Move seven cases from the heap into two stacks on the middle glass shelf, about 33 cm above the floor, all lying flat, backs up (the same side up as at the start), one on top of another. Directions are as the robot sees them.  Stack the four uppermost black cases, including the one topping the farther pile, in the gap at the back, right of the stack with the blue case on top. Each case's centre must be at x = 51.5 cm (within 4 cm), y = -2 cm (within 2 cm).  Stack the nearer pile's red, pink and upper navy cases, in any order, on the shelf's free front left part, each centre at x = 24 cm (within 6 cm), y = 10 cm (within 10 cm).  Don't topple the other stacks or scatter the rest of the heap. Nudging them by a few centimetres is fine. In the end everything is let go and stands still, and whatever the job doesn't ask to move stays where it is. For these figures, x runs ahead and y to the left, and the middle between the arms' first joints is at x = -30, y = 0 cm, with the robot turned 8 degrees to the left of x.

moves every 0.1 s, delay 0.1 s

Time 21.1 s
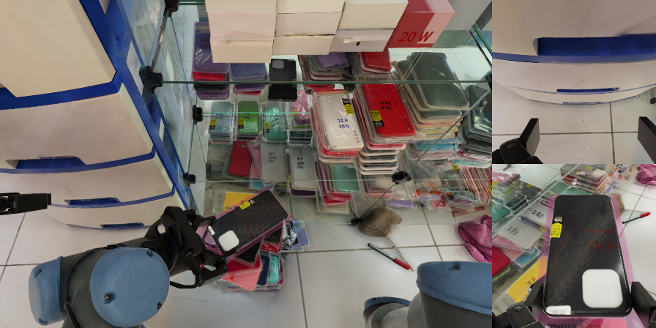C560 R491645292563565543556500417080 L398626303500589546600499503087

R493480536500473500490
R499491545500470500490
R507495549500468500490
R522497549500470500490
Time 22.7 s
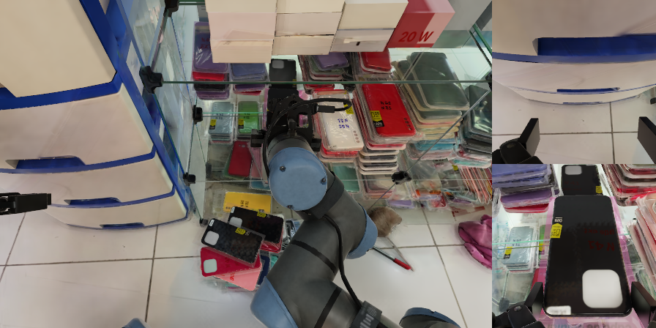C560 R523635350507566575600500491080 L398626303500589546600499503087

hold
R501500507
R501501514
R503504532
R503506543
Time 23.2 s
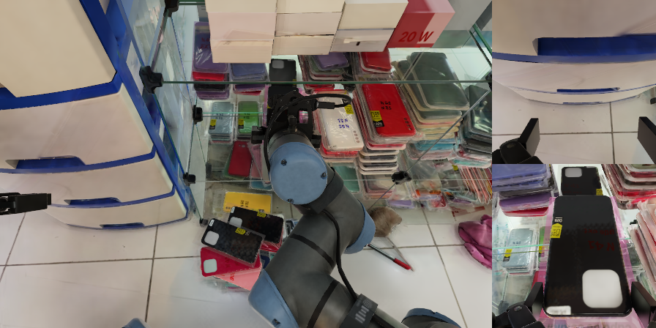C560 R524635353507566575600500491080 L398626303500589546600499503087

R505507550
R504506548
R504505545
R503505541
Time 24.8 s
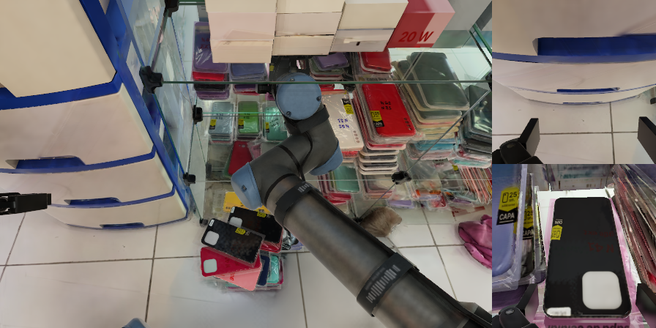C560 R528641393505565575600500493088 L398626303500589546600499503087

R500498493
R500496486
R499491470
R497489459
R494491441
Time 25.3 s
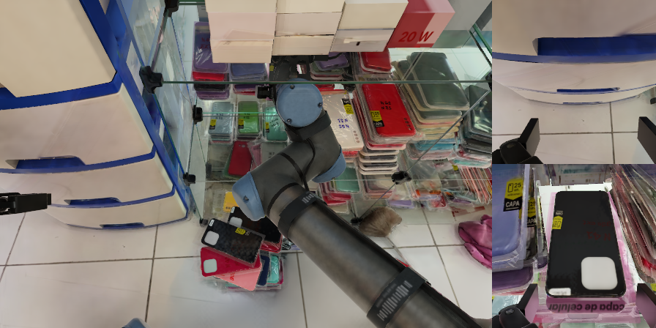C560 R527639386505566575600500493088 L398626303500589546600499503087

R491494432
R490496426
R489496427
R488497427501499500500
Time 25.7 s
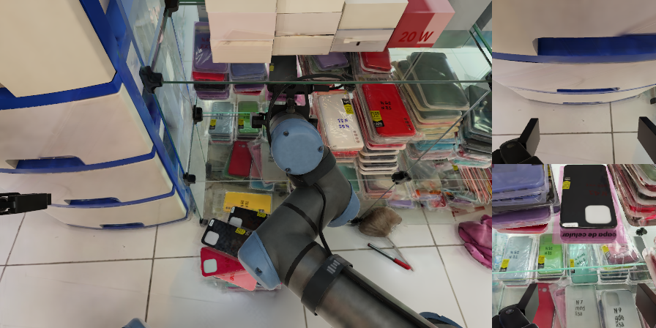C560 R523638361505566575600500493088 L398626303500589546600499503087

R486498428501498500500
R482503430501494500500
R478507432500490500500
R481516437500483500500
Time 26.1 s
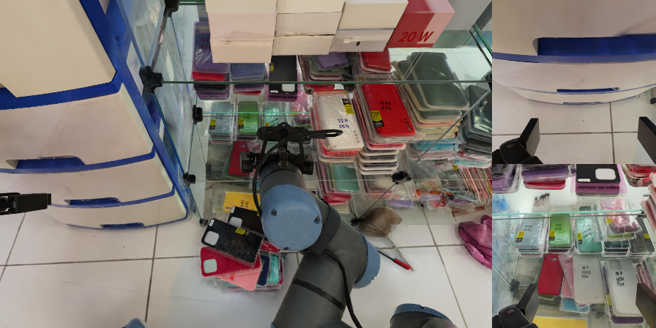C560 R517638335502565576600500498088 L398626303500589546600499503087

R487523441500479500500
R494534451500474500500
R495539459500472500500
R497546468500470500500
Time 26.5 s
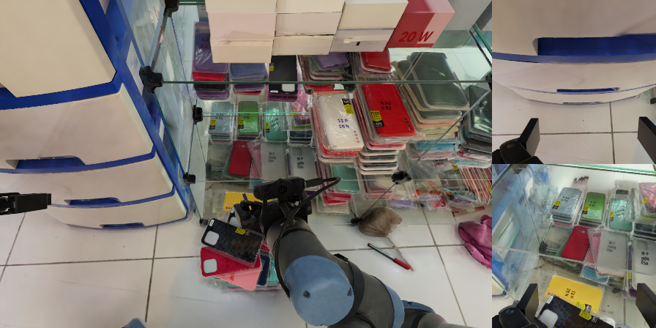C560 R511648314481565573597499526088 L398626303500589546600499503087

R496549472500470501500
R498551477500470500500
R498552478500470500500
R499552480500470499500
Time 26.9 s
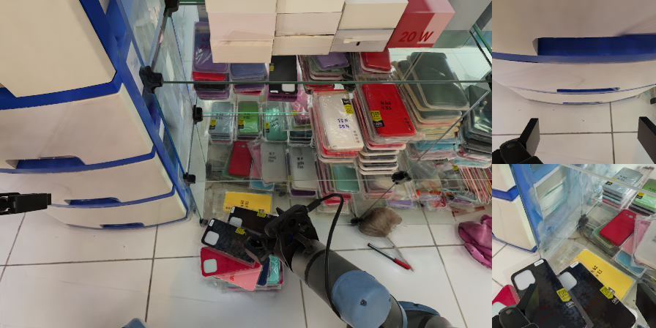C560 R510666304454565560579500561088 L398626303500589546600499503087

R499553480500470500500
R499549483500472500500
R499546484500474500500
R500532489500482500500
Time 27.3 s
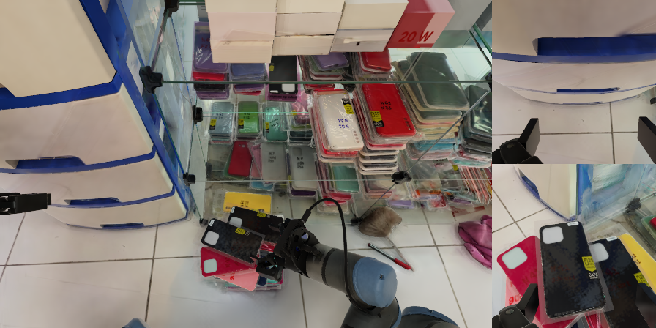C560 R509685297435565539551500586088 L398626303500589546600499503087

R501522492500488500500
R500508497500495500500
R500504499
hold
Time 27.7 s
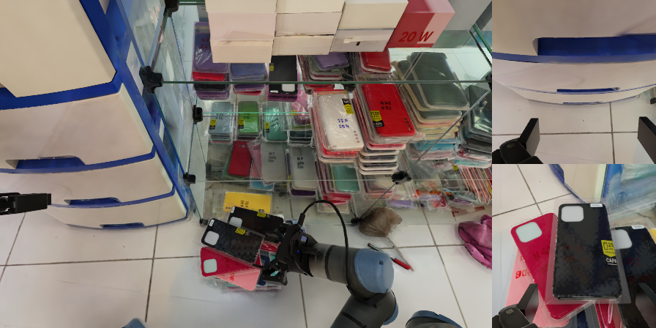C560 R509693294430565529538500592088 L398626303500589546600499503087

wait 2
R495506503
R491513506
R486519508500499500500
R484519508
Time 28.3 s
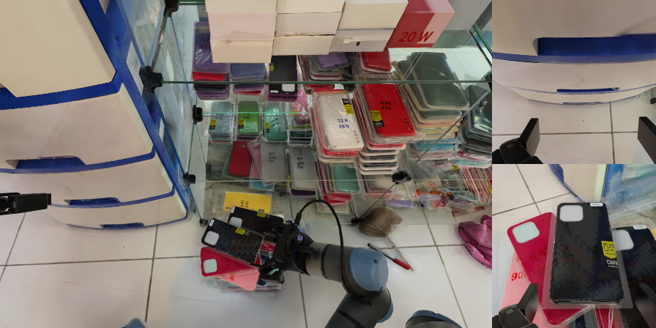C560 R507695296430565529538500592088 L398626303500589546600499503087

R485515506
R488512504
R494506502
R497503501
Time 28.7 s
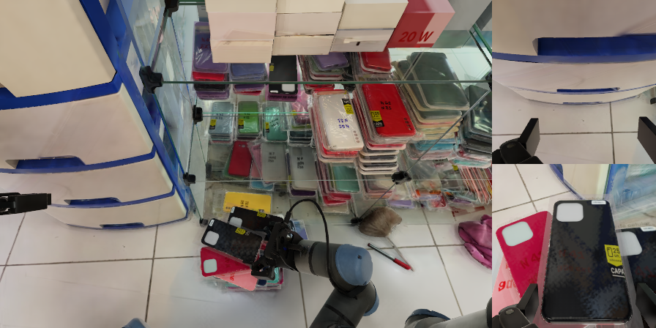C560 R502701298430565529537500593088 L398626303500589546600499503087

R500500500500499500483
R500499500500499500483
R500500500500500500484
R500500500500500500491
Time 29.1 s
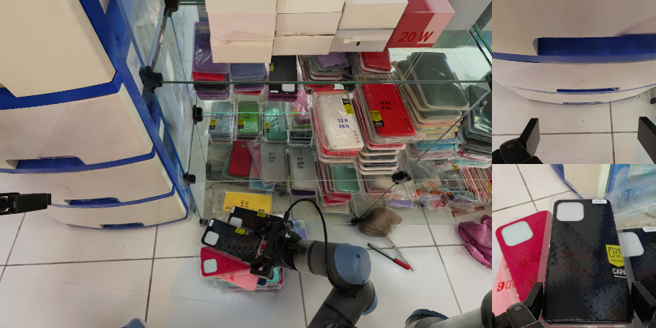C560 R502701298429565528537500593080 L398626303500589546600499503087

R500500500500500500491
R500500499500500500491
hold
hold
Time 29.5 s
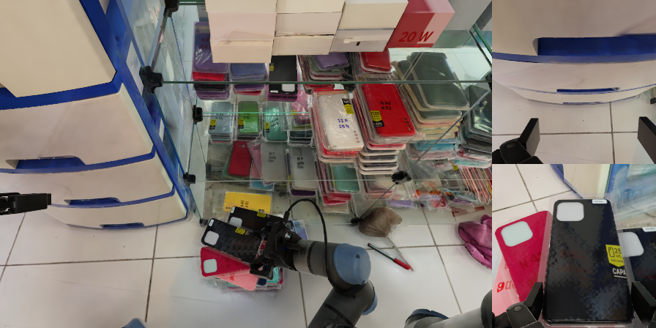C560 R502701298430565528537500593080 L398626303500589546600499503087

hold
R500492500
R500485499
R500464494500503500490
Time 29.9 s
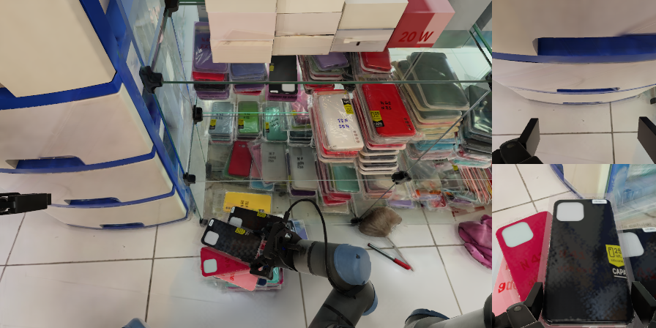C560 R502699298430565528537500593080 L398626303500589546600499503087

R501451489500506501490
R502434484501509501490
R503432482501510501490
R503426482501512502490
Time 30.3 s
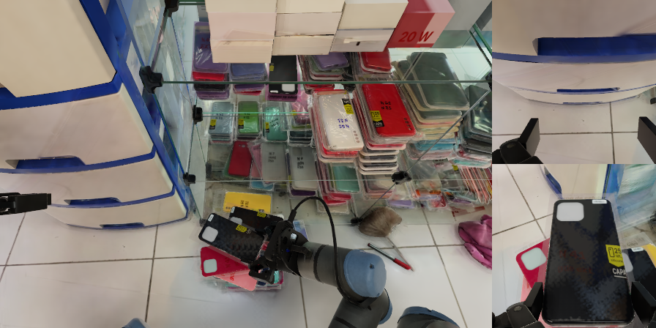C560 R502681294432565534545500590080 L398626303500589546600499503087

R503427484500512502490
R504428489500515501490
R505430493500517501490
R507439506501521501490
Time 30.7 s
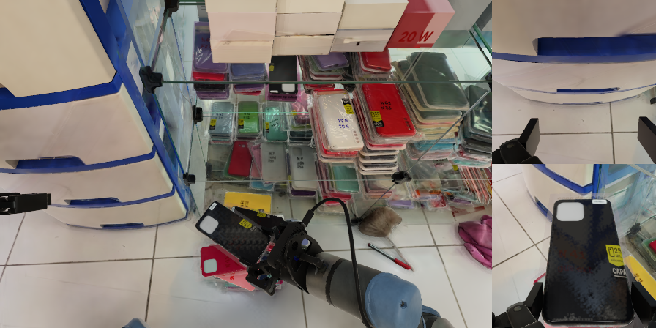C560 R504655289438564546559500581080 L398626303500589546600499503087

R510449517501524501490
R511463533500529500490
R511470542500532501490
R510482551500533500490
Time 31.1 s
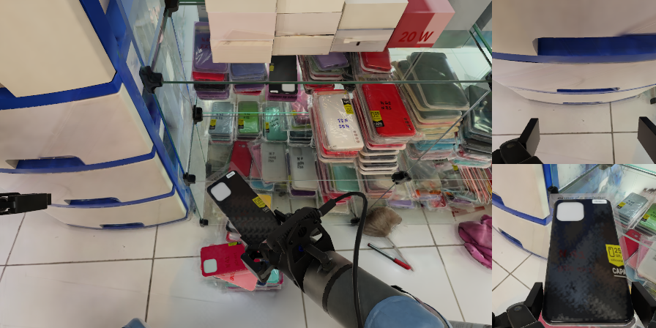C560 R508637296456563564582500557080 L398626303500589546600499503087

R510488554500532500490
R513495558500530500490
R515498560500528500490
R520501563500524500490
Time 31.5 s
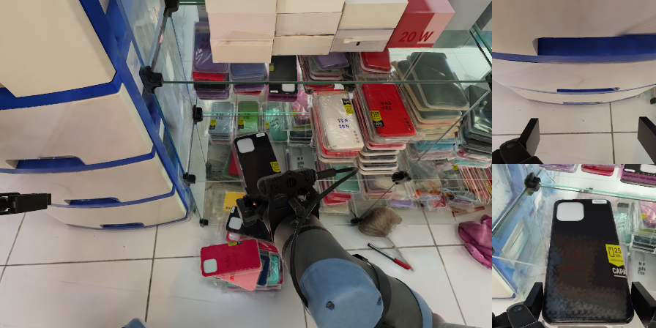C560 R513632316484563576598500520080 L398626303500589546600499503087

R522502565499521500490
R521503563500515500490
R516503561500511500490
R510503544500506500490
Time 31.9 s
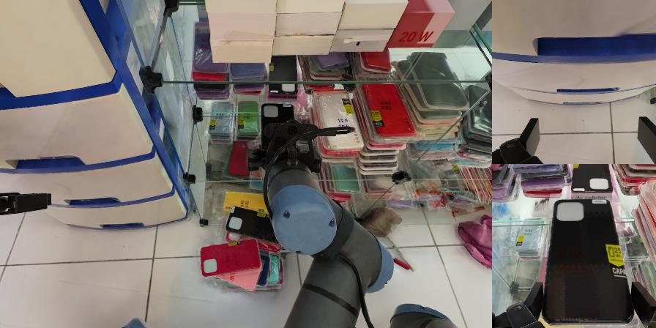C560 R521633339504564577600500496080 L398626303500589546600499503087

R505501531500503500490
R501500512
R500500506
hold
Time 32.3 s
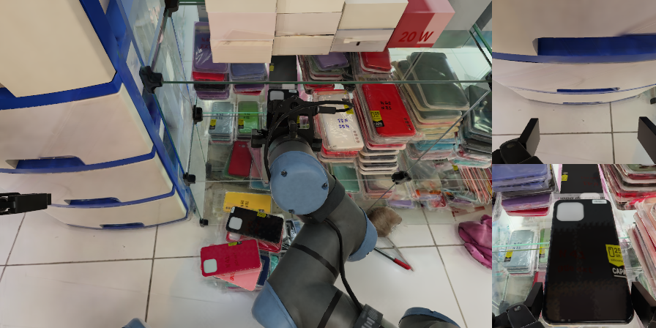C560 R524634350507564577600500492080 L398626303500589546600499503087

hold
R500501507
R501501514
R502501531
R503500542
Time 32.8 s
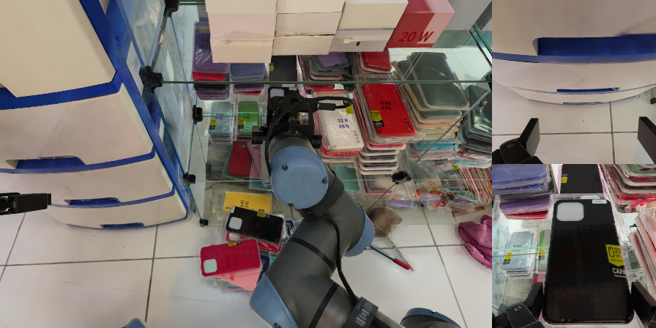C560 R524634353507564577600500492080 L398626303500589546600499503087

R504501549
R504502547
R503503542
R503503539
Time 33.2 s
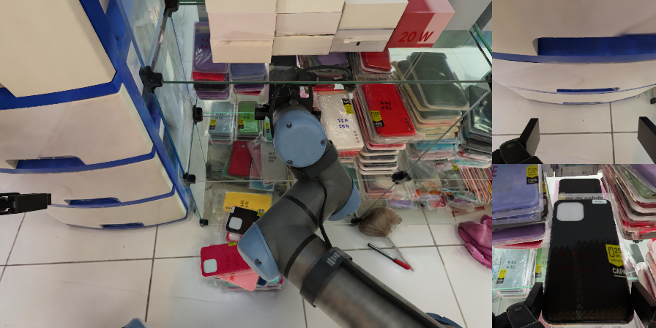C560 R526634370507564577600500492080 L398626303500589546600499503087

R502503536
R502503535500499500490
R502503533
R502503533
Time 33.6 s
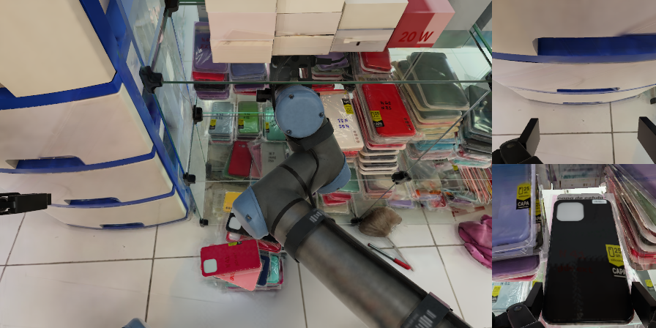C560 R527635383506564577600500492080 L398626303500589546600499503087

R501506525
R500509516
R500508506500499500514
R500503503500499500508
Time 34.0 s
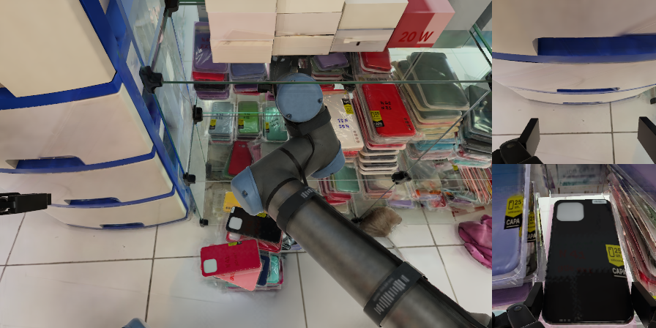C560 R528638391506564577600500493080 L398626303500589546600499503087

R500501500500499500508
hold
hold
hold
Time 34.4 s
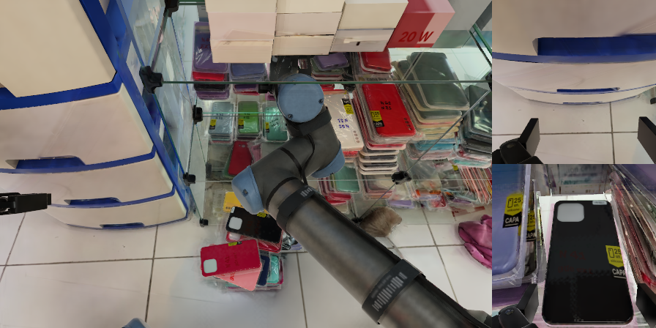C560 R528638391505564577600500494088 L398626303500589546600499503087

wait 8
R500497493
R499495486
R497491469
R496490457
R493491439
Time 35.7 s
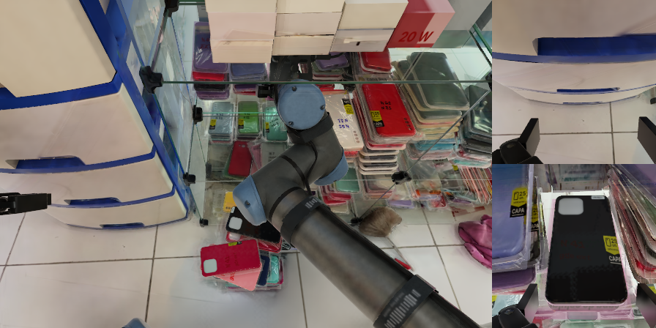C560 R528636384505564577600500494088 L398626303500589546600499503087

R490495431
R488497424
R488497425
R487500425500499500500
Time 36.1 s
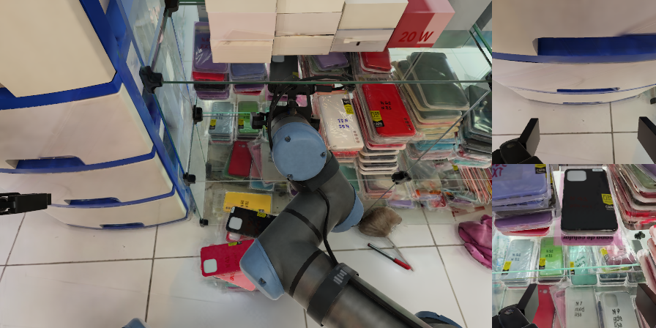C560 R523634359505564577600500494088 L398626303500589546600499503087

R486503427500497500500
R485510430501492500500
R486515433501488500500
R494527441501481500500
